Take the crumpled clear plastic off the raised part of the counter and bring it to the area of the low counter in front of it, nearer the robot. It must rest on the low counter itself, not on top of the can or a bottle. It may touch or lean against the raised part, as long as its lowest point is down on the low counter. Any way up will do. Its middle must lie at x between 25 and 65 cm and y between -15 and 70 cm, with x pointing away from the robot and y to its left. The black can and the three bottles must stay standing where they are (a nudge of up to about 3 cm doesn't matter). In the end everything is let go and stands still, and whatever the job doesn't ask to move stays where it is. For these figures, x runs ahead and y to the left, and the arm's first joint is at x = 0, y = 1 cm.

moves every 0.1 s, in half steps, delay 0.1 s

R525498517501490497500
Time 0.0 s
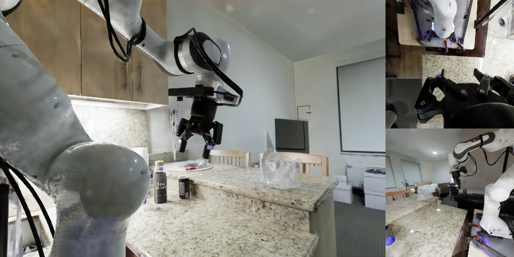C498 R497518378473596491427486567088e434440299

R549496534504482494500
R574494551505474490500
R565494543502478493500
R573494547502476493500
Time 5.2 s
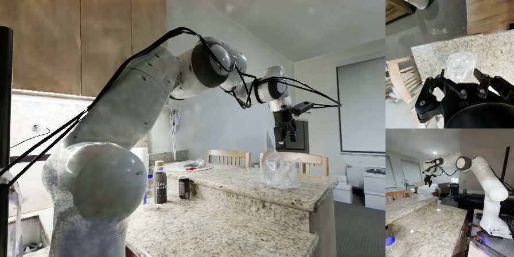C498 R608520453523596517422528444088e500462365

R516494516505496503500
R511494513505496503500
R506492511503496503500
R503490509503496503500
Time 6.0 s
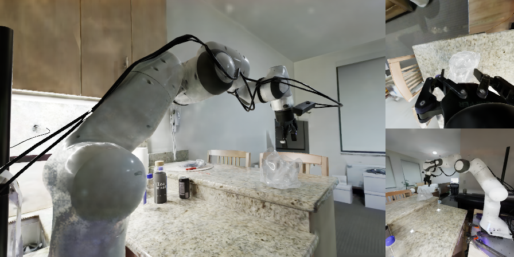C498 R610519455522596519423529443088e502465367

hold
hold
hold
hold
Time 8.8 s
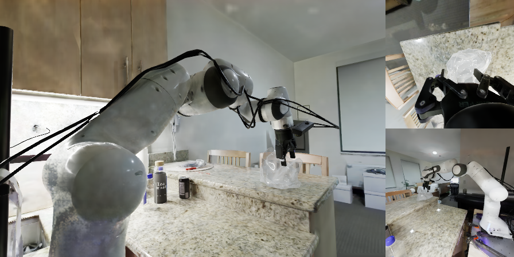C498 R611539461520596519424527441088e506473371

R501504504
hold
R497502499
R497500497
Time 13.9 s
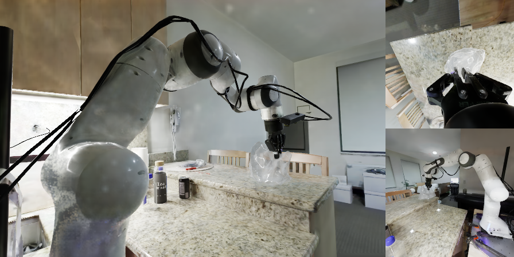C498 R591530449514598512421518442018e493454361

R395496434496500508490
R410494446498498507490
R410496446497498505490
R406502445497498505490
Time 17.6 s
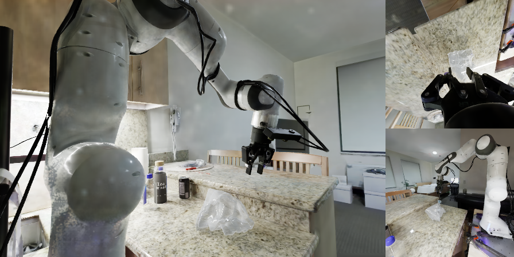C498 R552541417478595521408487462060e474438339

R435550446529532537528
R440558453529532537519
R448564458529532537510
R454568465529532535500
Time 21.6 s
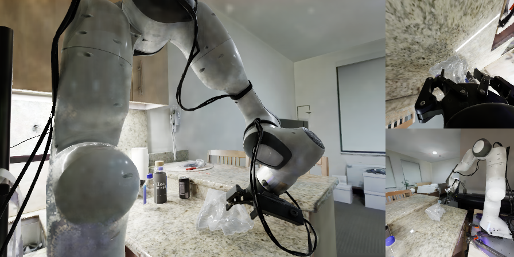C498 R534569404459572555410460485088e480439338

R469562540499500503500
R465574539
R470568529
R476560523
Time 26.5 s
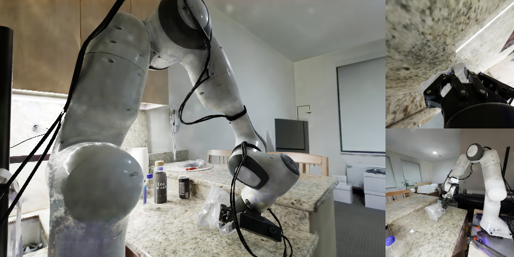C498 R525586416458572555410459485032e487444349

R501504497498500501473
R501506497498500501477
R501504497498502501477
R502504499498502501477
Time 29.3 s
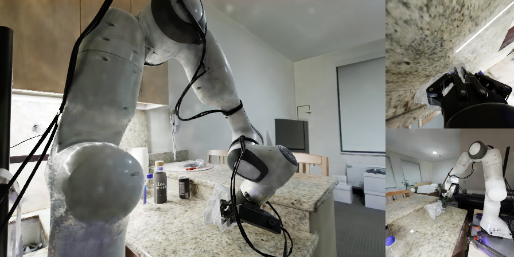C498 R525580416459574553410459486018e483442346

R411462492505498503483
R423500490503498501483
R443520494503500501483
R464528500
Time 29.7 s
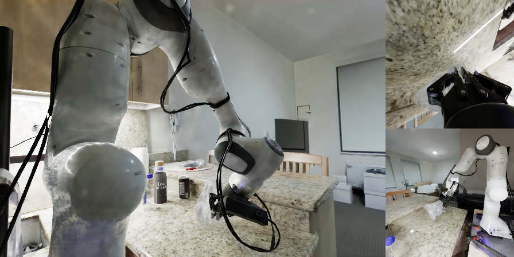C498 R515577415458574552410459486017e476438341

R476526504507500502490
R485524507509500501490
R491520510509500501490
R492514507506500500490
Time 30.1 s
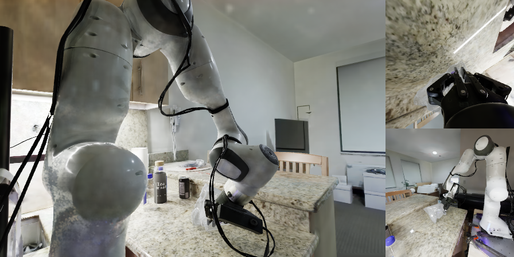C498 R512581415458574553410458487016e477439343

R492516507
R494518506
R494522506
R494528506
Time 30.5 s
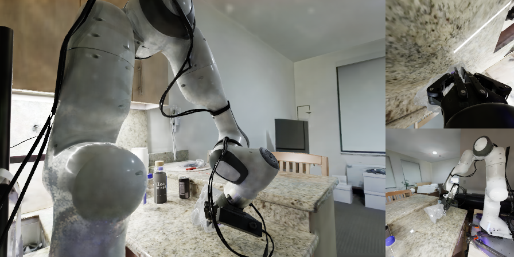C498 R512583415458573554410458486016e478440344

R494530506
R496526506
R497522505
R497518505
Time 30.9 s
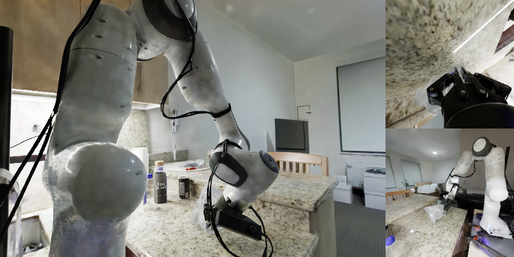C498 R511585415458573554410458486016e479440345

R500514506
R500512506
R500512506
R500512506
R500512506
R500512506502498499540
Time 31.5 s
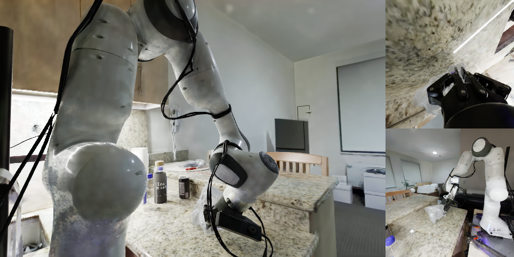C498 R511585415458573554410458486016e479441346

R500512506504498499540
R498510507504498499540
R498502511504498501540
R502490512506500500540
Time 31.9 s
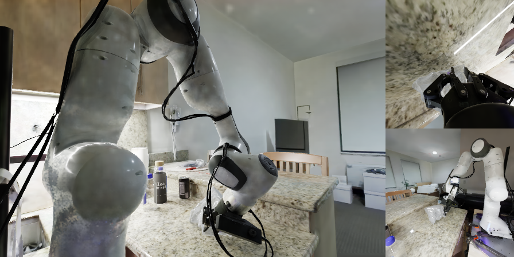C498 R511588414458574552410458486040e480441347

R506484511506502500540
R504484505504502501534
R500486500503500501524
R497488499503500501515
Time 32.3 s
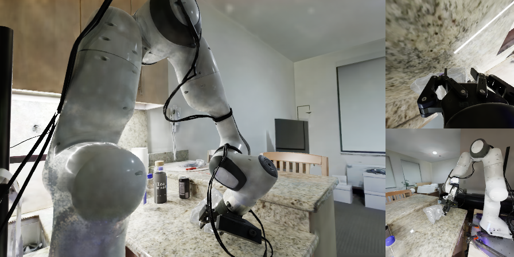C498 R512588416458573554410459486078e481442348

R495490497503500501506
R493490498
R493492498
R492494496
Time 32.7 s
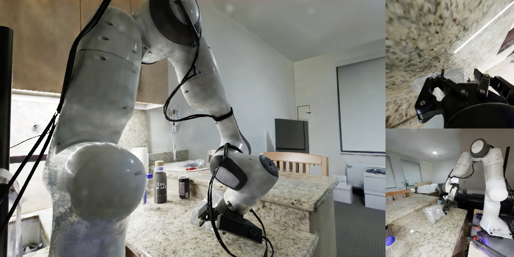C498 R512587416458573554410459485088e481442347

R492496496
R494498496
R497500497
hold
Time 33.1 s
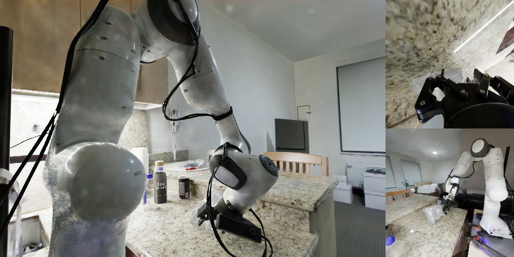C498 R511586416458572555410459485088e480441346

R514472478
R530444456
R540414432
R545392413
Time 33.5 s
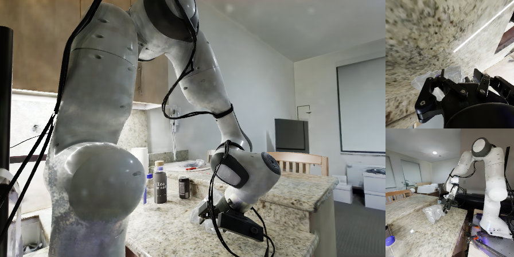C498 R513583413458572555410459484088e478440343

R531382403
R514380398
R500416426
R493450456494502502500
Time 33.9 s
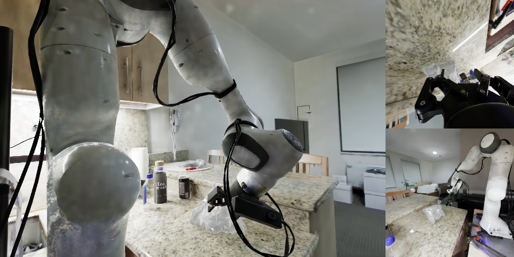C498 R519567400458571556410460484088e470435331

R490482478492500503500
R492502490492498503500
R497508492491500503500
R500508494492500503500
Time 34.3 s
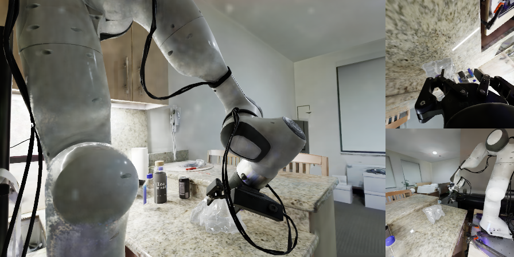C498 R518562396458571557410460484088e463434326

R501506497492500503500
R502504499
R504504501
R507502502
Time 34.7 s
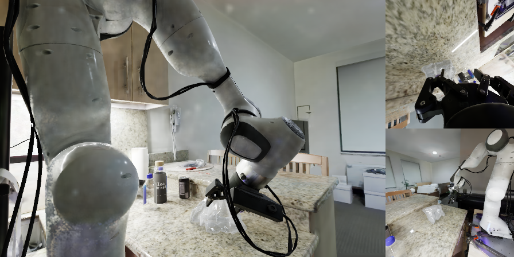C498 R517563396458572555410458485088e463434326

R509502503
R509502503
R507502502
R503504501
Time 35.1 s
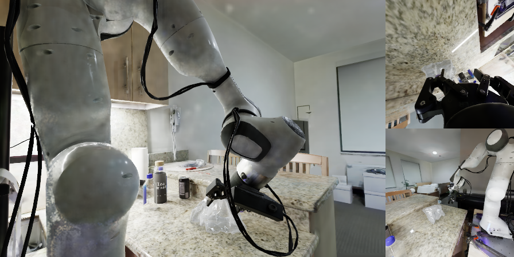C498 R518562396458572554410458485088e464434326

hold
hold
hold
hold
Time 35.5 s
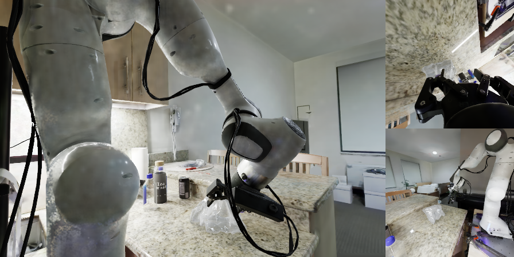C498 R518563396457572554410458485088e464434326

hold
hold
hold
hold
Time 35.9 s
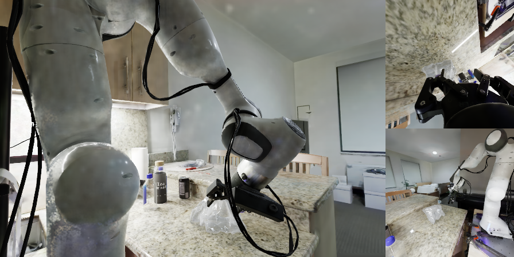C498 R518563396457572554410458485088e464434326

hold
hold
hold
hold
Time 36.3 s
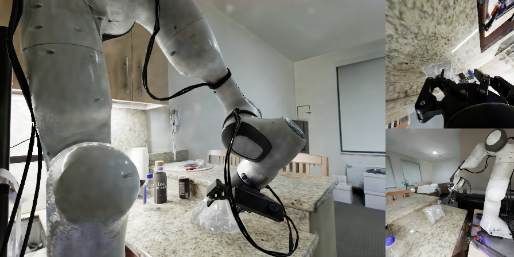C498 R518563396457573554410458486088e464434326

hold
hold
hold
hold
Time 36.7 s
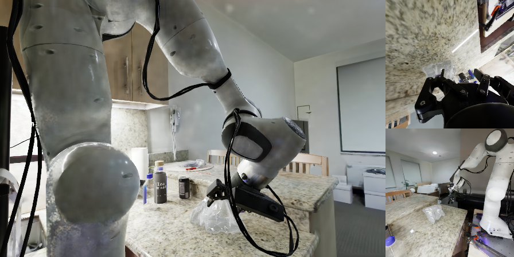C498 R518563396458573554410458486088e464434326

done
